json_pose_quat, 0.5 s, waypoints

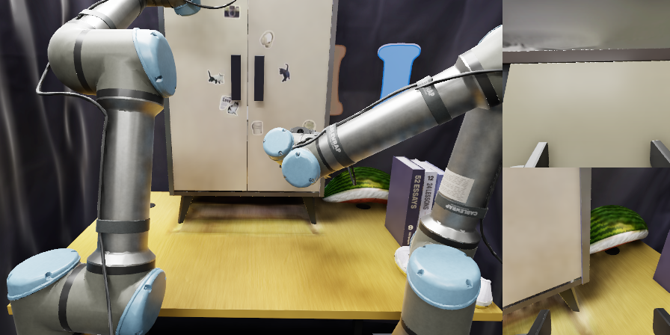R 491 -206 254, 77 -44 -46, -49 -87 2, 87. L 633 167 988, 84 -1 54, -1 -100 0, 88. Camera -558 -3 582, 96 -1 -28, -1 -100 1
{"right": {"position": [0.491, -0.206, 0.254], "rotation": [0.138, 0.829, -0.212, 0.499], "gripper": 0.087}, "left": {"position": [0.633, 0.167, 0.988], "rotation": [0.005, 0.480, -0.004, 0.877], "gripper": 0.088}}

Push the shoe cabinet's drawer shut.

{"right": {"gripper": 0.088}, "left": {"position": [0.632, 0.167, 0.986]}}
